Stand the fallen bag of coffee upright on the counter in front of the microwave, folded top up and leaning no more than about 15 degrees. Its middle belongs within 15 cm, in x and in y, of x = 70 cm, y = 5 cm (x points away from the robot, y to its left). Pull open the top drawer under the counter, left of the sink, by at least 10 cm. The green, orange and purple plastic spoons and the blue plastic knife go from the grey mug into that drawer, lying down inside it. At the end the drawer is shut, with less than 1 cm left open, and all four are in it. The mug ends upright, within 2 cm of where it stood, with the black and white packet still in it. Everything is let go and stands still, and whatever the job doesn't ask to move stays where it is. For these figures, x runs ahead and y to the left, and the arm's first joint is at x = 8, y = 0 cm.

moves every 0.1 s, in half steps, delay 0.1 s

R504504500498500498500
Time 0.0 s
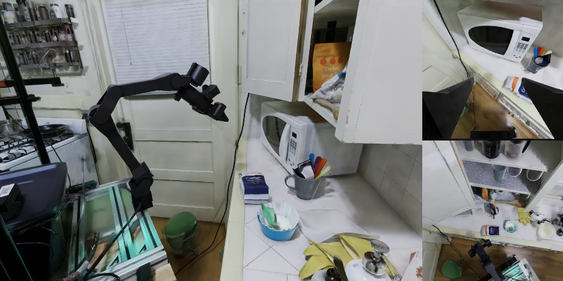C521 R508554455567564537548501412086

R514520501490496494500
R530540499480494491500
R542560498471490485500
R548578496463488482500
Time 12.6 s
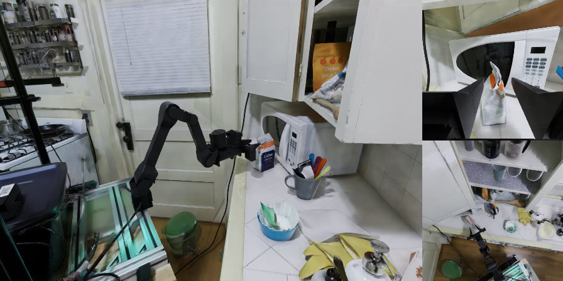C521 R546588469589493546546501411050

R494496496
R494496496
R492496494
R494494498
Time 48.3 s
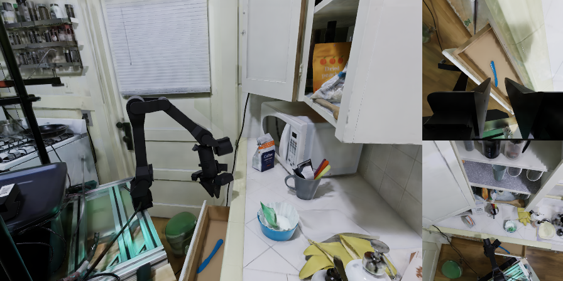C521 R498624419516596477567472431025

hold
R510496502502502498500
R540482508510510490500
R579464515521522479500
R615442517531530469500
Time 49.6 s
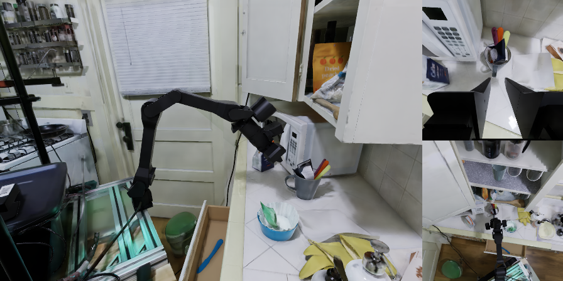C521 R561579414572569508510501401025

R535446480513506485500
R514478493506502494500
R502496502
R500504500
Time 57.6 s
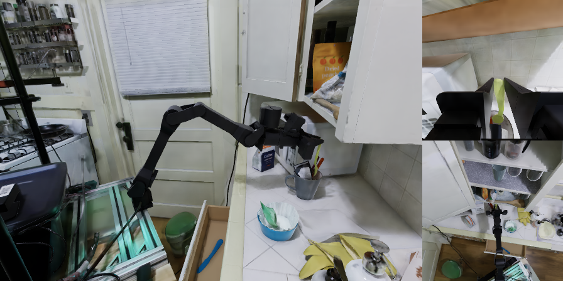C521 R589564413600507501500507400015

R488468503497500488490
R490466506496498490490
R490464506496498492490
R490466504496500492490
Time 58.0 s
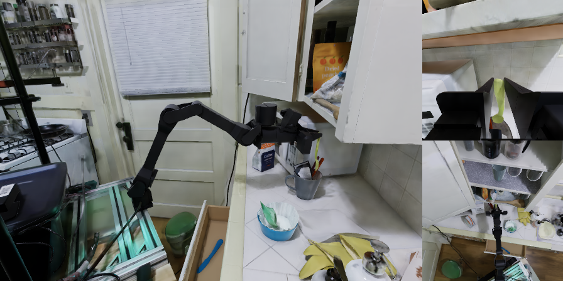C521 R587558413600501501501505400015

R484470503496500490490
R480472503497500488490
R478472503497500486490
R478472503497500488490
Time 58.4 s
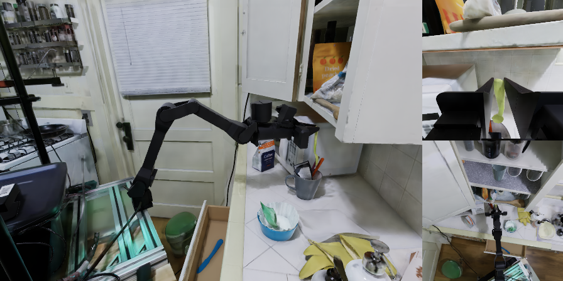C521 R585554414600495502502503400015

R478476501499500488490
R480482499499500488490
R480484501499498488490
R482486499500500490490
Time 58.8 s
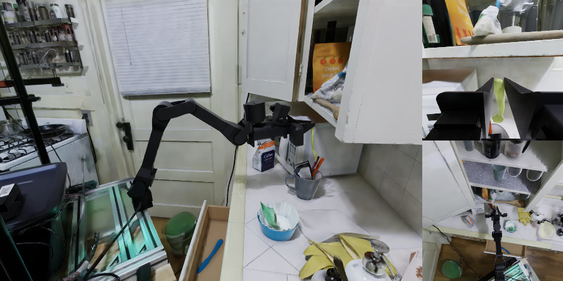C521 R580551414599487502502502400015

R484486499500500490490
R486486501500500492490
R488486499500500492490
R488490501500500494490
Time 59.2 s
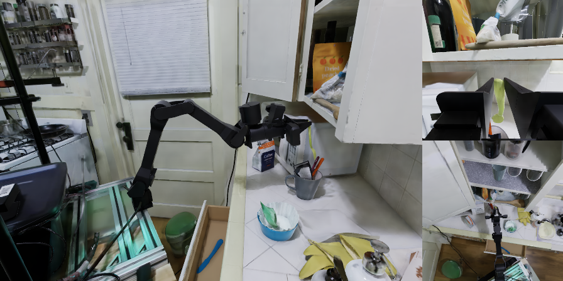C521 R578549414599483502502502400015

R488488501500500494490
R488488501500500494490
R490488500500500494490
R490488500500500494490
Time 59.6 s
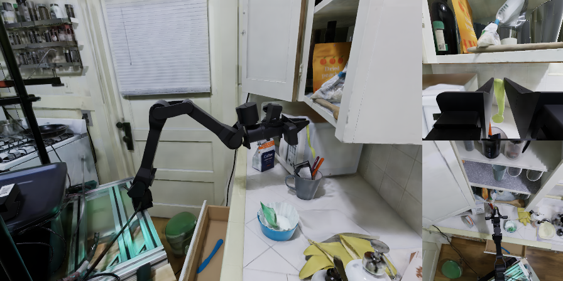C521 R576548414598480502502502400015

R490490500500500494490
R490488498500500494490
R490488498500500492490
R490488500500500494490
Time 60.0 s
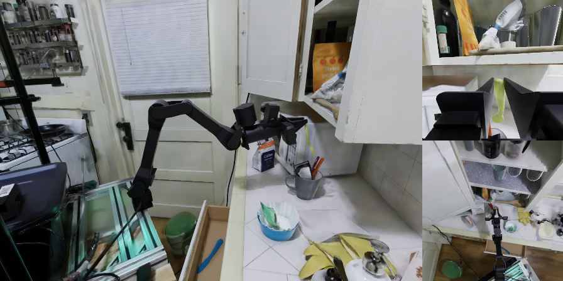C521 R574547414597476502502502400015

R490490502500500494490
R490490500
R490490498500500494490
R492490500
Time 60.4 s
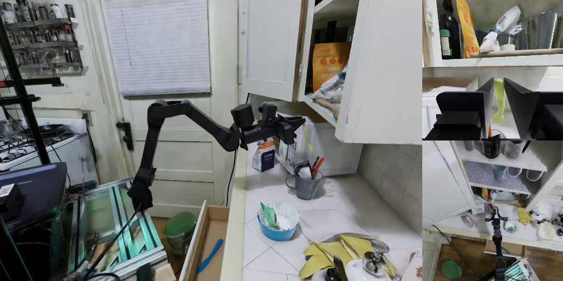C521 R572546414596474502502502400015

R496494500
R498494500
R500494500
R500492500
R500494500
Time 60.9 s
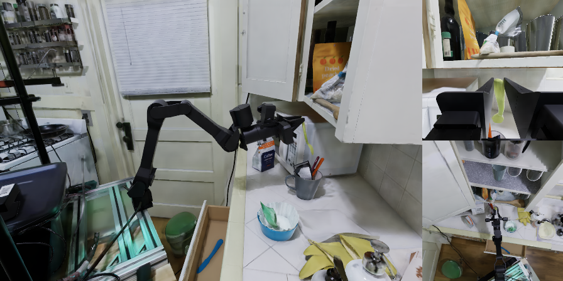C521 R572546414596473502502502400015

hold
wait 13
R494500502498502502490
R480500509490506508490
R463504516483510517490
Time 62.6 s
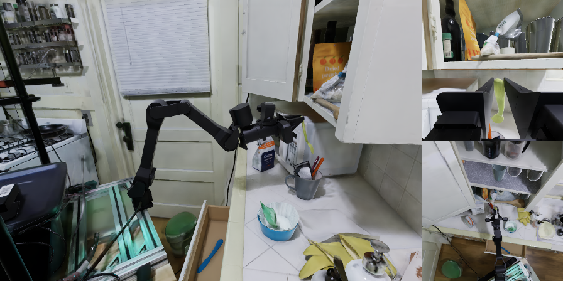C521 R570545415597474502501499400015

R441512521475514523490
R419520521467514529490
R403534518459514536490
R390546513454514538490
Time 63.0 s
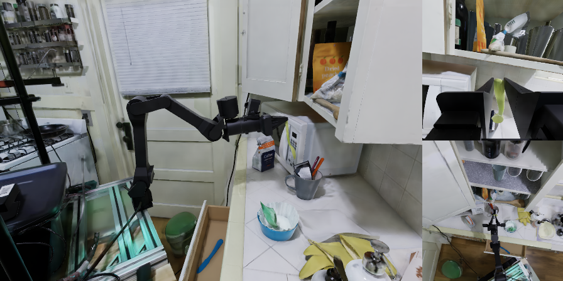C521 R555548419600493497495476403015

R382558505450514538490
R382564499450510538490
R390566495451506534490
R405562490457502530490
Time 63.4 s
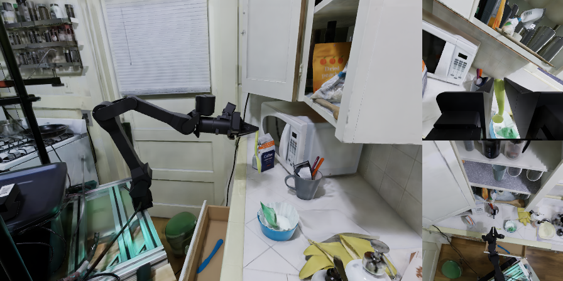C521 R531560420598516489500443418015

R427550489467500523490
R456532492481500515490
R484512495492502504490
R496504498
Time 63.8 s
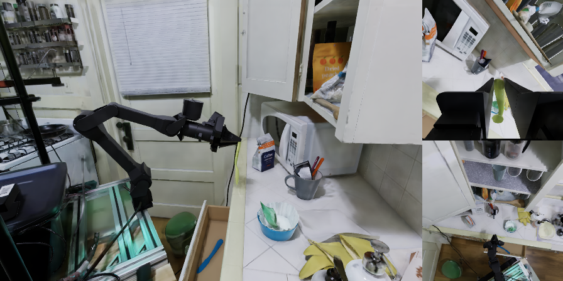C521 R521566419596525486507431428015

hold
hold
hold
R502538502493498512490
R496628504470492543490
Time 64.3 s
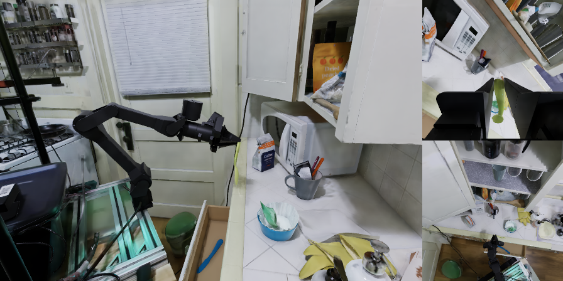C521 R521568419595526486508431428015

R472732503445482582490
R426790491431472609490
R377778475433464613490
R358718466446464600490
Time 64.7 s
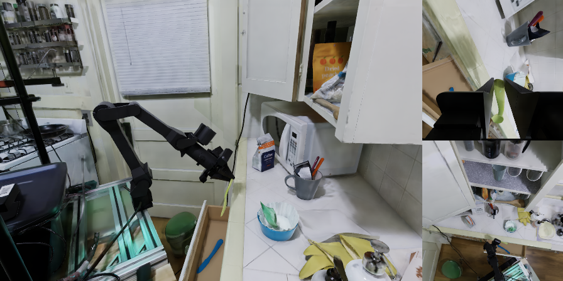C521 R507618417563574478566433466015

R393628473467474567490
R453548488487490529490
R490510496
hold
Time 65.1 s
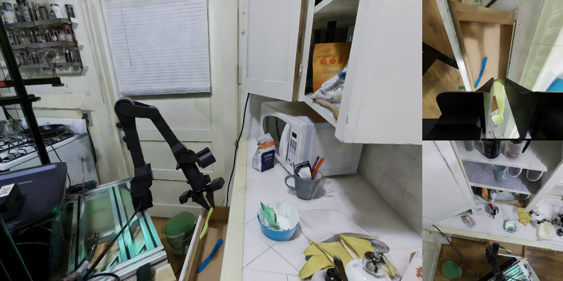C521 R494634413542587473586453483015

hold
hold
R504512500510504498490
R506524498522508495490
R508528498526512493490
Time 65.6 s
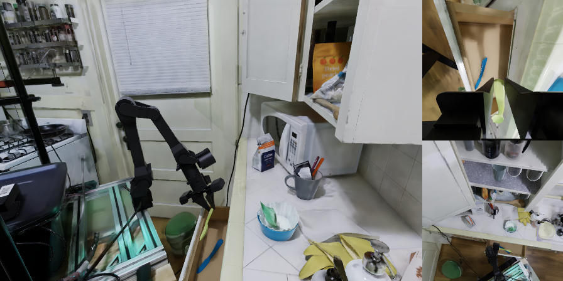C521 R494636413543587478585452477015

R506526498526512493490
R508526496526512493490
R506528496526512495490
R506528498526512495490
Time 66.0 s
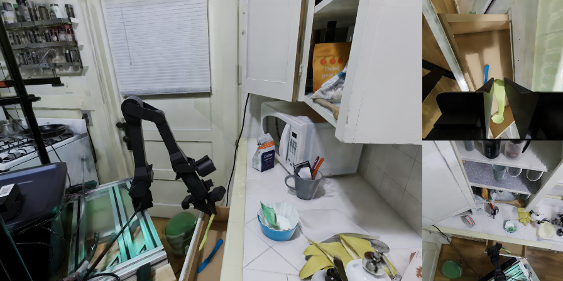C521 R495641413546588490580454461015

R508526498526514493490
R508528498526512493490
R508528498526512493490
R506528496526512495490
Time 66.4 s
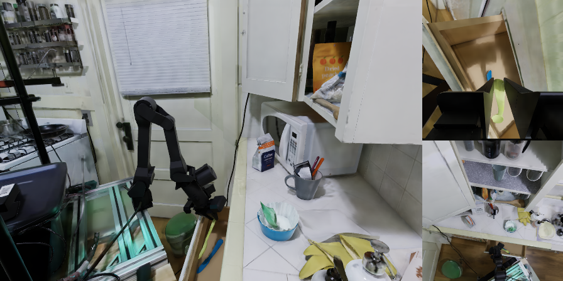C521 R497647412549587501574459447015

R508526496526512495490
R508526498526512493490
R508526498524512493490
R504514498514506495514
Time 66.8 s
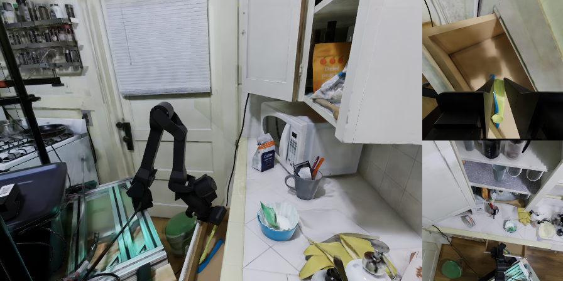C521 R498652412554584511567466433014

R502504500506502498513
R500500500500500500512
R500500500
hold
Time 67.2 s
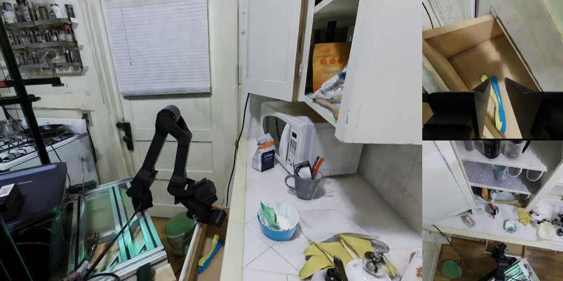C521 R498653412554583513566468432025

hold
hold
R498490504498502504500
R500478506494504510500
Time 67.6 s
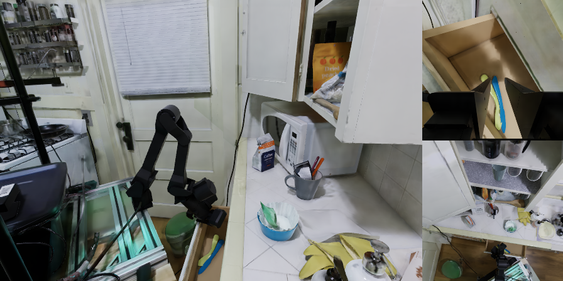C521 R499652412554583513566467432025

R500472508493504512500
R498472508491506512500
R496472508491506512500
R500482504494504508500
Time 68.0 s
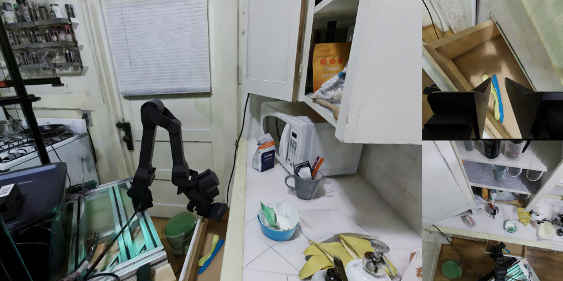C521 R498647413546589505566469432025

R498484504494504508500
R498476508494502510500
R498470510493504512500
R496474506493506514500
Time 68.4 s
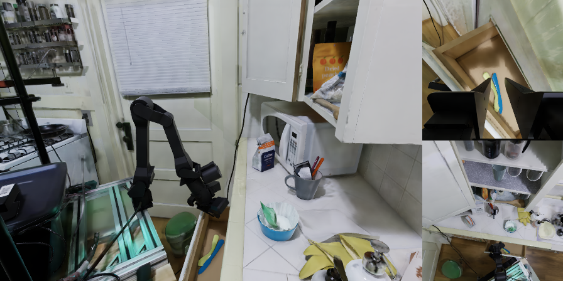C521 R498643414541591501567471432025

R498474508493504512500
R498482504494502508500
R498482506494504508500
R498476506492504510500
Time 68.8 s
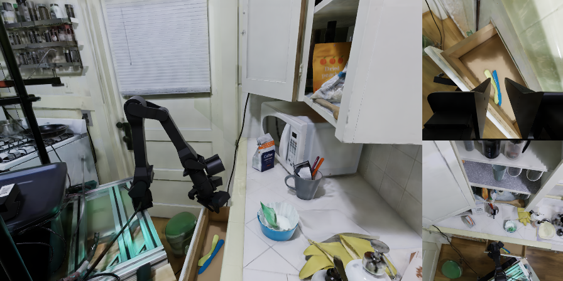C521 R498639416534594496567473431025

R500470508492504510500
R498472508493504512500
R498472508493506512500
R498482506494504508500
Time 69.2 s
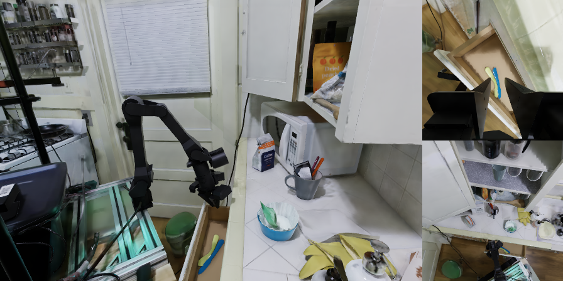C521 R497633417525596489567475430025

R498482506494504508500
R498476508492504510500
R500470508492504510500
R498472508493504512500
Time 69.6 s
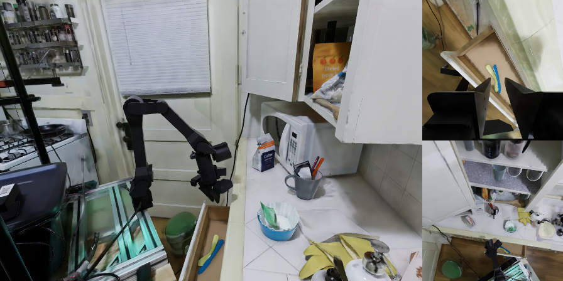C521 R497628419518597484567476430025

R498470508493504512500
R498482506494502508500
R498494502
R500500500
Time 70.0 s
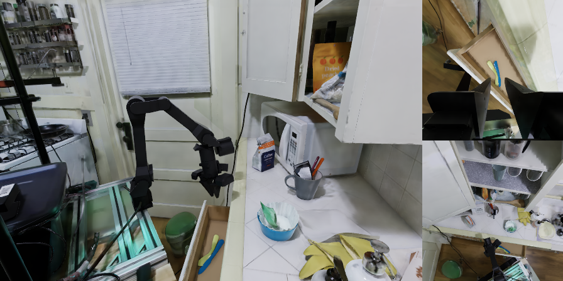C521 R497624420513597481567477429025

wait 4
R510496502502504498500
R538484506510512490500
R581464513519520477500
R617442515527530467500
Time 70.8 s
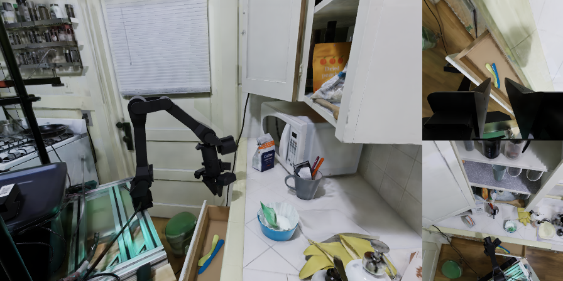C521 R502622420516597483562477425025

R645422512534536459500
R658402501540538454500
R662384489542536452500
R655370475540534450500
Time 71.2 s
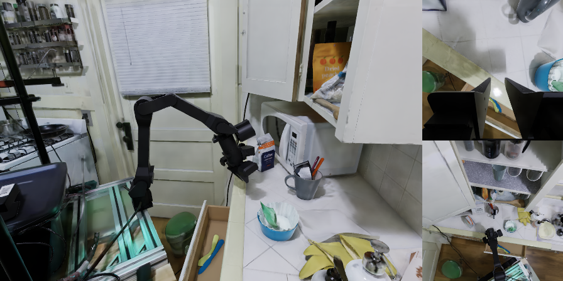C521 R535604421546589501532485406025

R639368466538530452500
R618370461536526456500
R592384460530520463500
R565410467521514471500
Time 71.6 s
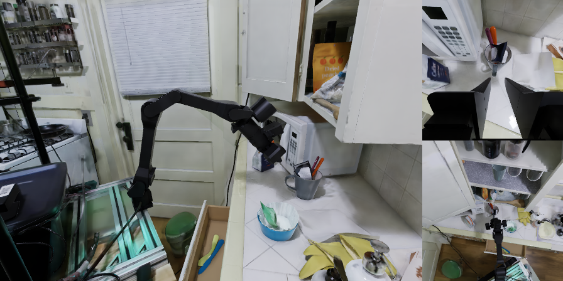C521 R560579414571570509510502401025

R537444480513506483500
R516480491506502494500
R504496500
hold
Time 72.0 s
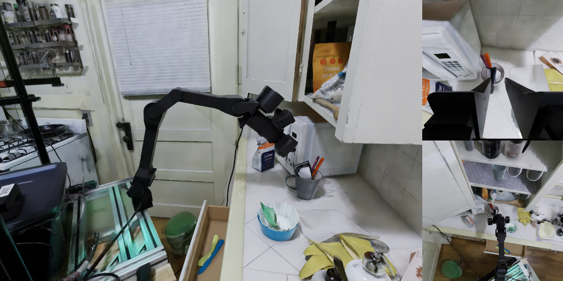C521 R565572411577563511508507401025

hold
hold
hold
R516504505496496498500
R559510524487482487500
